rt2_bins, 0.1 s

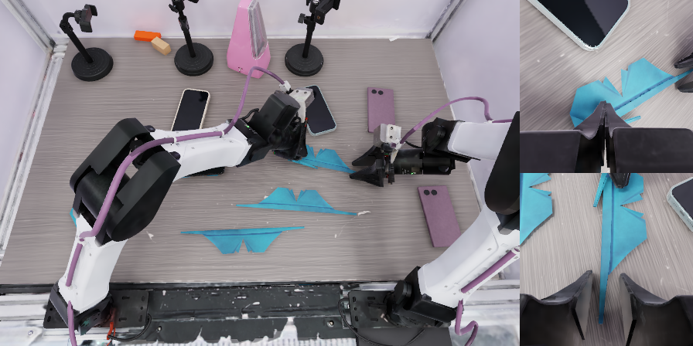R 313 -257 19, 17 89 -42, 98 -20 -1, 31. L 361 -131 21, 37 -64 -67, -49 -75 44, 0. Camera 15 -13 709, 38 -1 -92, 0 -100 1

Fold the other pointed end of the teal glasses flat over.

0 128 128 128 129 129 128 170 128 128 128 128 128 128 255
